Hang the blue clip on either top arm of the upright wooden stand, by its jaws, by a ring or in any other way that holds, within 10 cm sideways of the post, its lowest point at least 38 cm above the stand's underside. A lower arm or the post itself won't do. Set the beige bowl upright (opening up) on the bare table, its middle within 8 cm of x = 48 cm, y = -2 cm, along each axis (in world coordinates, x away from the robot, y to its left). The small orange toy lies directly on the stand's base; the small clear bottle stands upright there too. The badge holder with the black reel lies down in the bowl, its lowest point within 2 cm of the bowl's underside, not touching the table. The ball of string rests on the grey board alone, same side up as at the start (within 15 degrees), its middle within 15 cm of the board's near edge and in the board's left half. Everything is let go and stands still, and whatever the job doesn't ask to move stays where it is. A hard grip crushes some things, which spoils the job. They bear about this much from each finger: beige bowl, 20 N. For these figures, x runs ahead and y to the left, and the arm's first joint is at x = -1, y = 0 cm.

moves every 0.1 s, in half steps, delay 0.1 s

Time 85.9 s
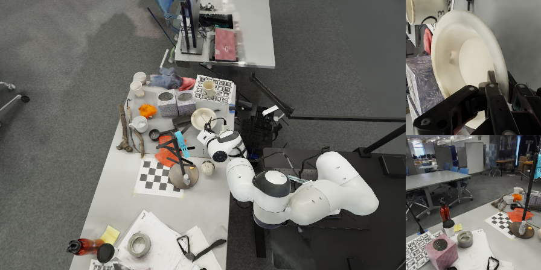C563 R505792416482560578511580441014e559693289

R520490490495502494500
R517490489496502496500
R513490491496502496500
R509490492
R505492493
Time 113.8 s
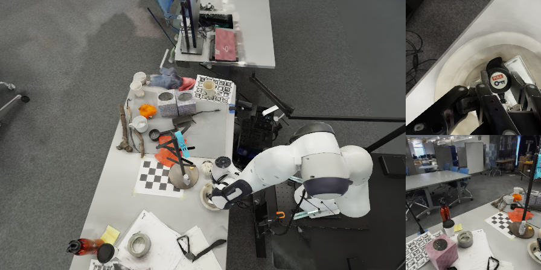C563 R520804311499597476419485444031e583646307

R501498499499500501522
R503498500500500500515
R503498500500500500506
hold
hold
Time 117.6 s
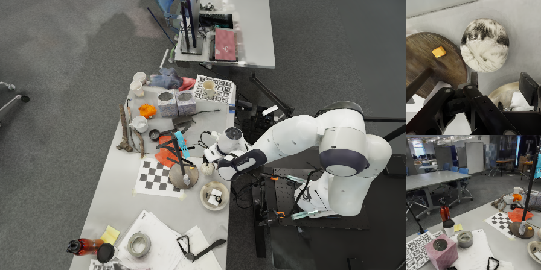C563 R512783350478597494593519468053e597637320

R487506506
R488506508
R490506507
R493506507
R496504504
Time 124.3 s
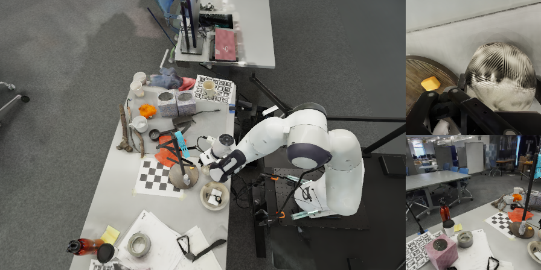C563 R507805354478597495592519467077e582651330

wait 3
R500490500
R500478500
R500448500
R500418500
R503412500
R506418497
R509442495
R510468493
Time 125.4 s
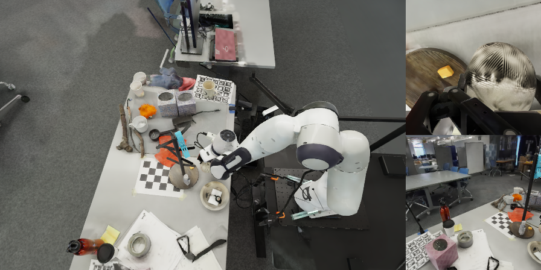C563 R506793355476597495592521467077e587646327

R510486493500502494490
R509494495500502494490
R506496497
R504494499
R501492499
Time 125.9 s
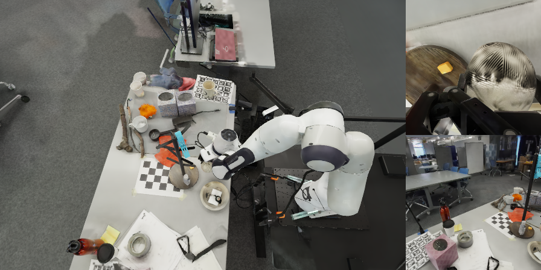C563 R507792354477597495592520467077e589644325

R500492500
R499494499
hold
hold
hold
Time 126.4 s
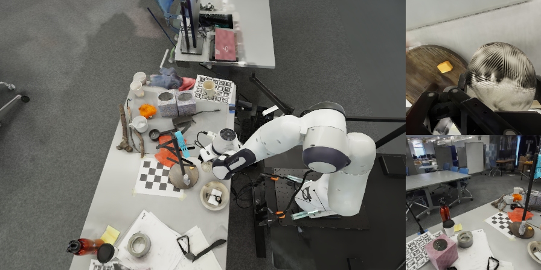C563 R507791354478597495592519466077e589643324

hold
R506504516
R513504532
R528510575
R542514611
R553520641
R554526657
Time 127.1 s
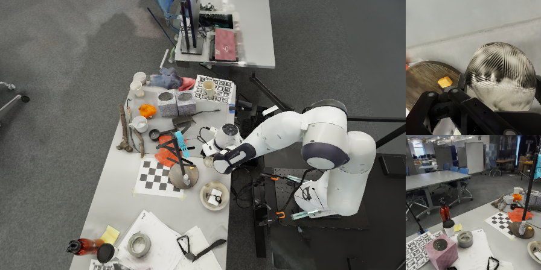C563 R512791364479598496592519465077e590643328

R538544631499494501490
R519562601497494503490
R499570555497494503490
R483574523497494503490
R474560504498494504490
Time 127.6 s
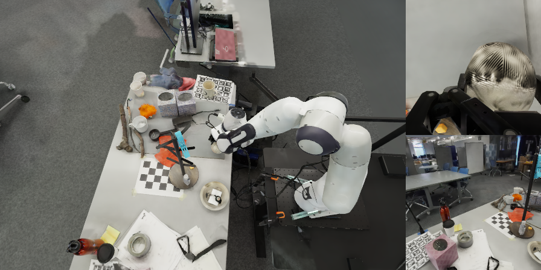C563 R523797384480598496592517465077e592646338

R470544503500496506490
R473530509501496507490
R477520513501498507490
R481516515501498507490
R482516513501498507490
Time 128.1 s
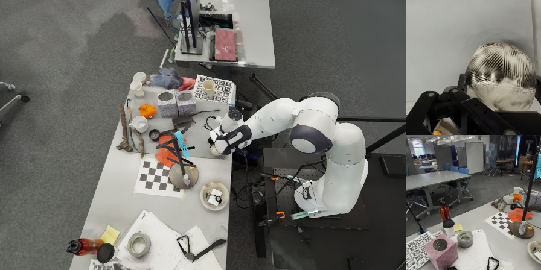C563 R521801383481598494593516466077e589650341

R484516512501498507490
R485516511503498506490
R488514508
R493508504
R494502500
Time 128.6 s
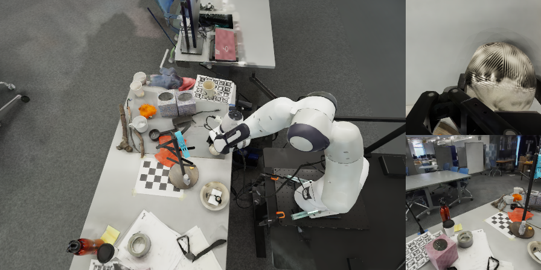C563 R519803385479598495592518467077e588652343

hold
hold
hold
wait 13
R503500497500500500514
R503500497500500500511
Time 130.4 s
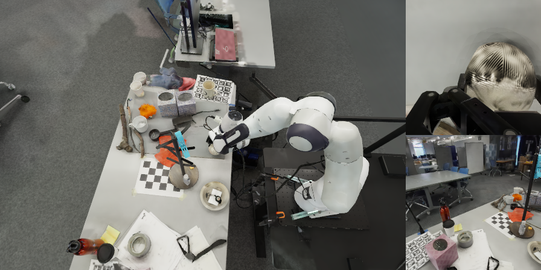C563 R519803385478597495592519467077e588652343

R503500497500500500511
R501500499500500500505
hold
R498496504
R498496504
R498496504
R498496504
R500496503
R499496501
R501490501
R501484501
R507464502
R511444503
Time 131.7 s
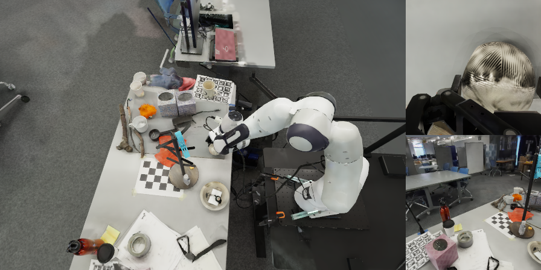C563 R519803385478597495593519467088e589651342

R521422502
R531404499
R534408493
R534420490496500496500
R530448486495500494500
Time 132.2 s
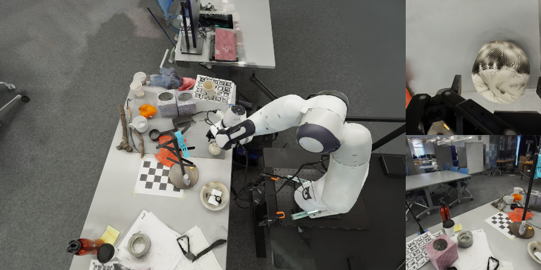C563 R520790388475597496592522467088e594645339

R526472484496500493500
R523488484496500493500
R519496485496502493500
R518498487496502493500
R516496491497502494500
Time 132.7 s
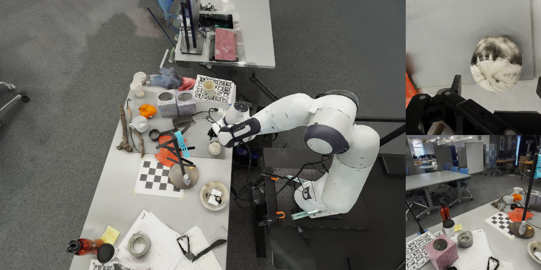C563 R521787387476597495592521467088e597642336

R512494492
R509492495
R506494497
R501496499
hold
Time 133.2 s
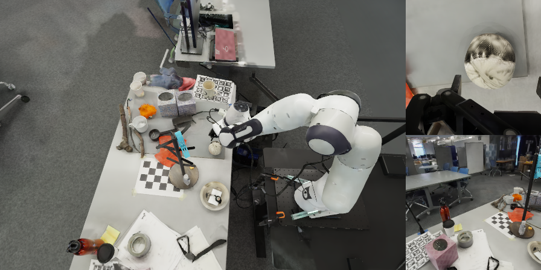C563 R523786386478597495592519466088e598641335

hold
hold
hold
hold
hold
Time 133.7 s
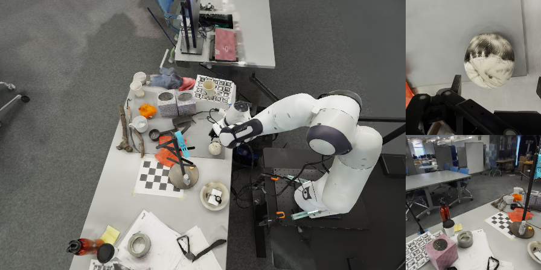C563 R523786386478597495592519466088e598641335

hold
hold
hold
hold
hold
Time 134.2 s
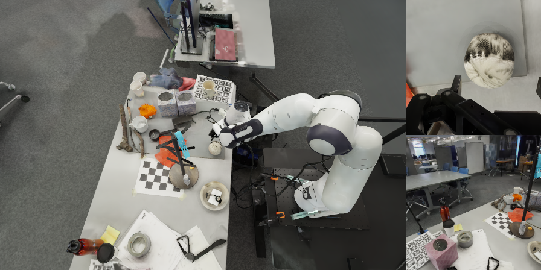C563 R523786386478597495592519466088e598641335

hold
hold
hold
hold
hold
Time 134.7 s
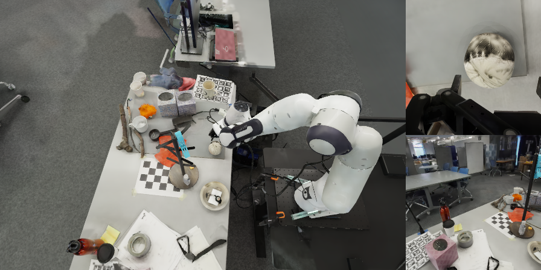C563 R523786386478597495592519466088e598641335

done
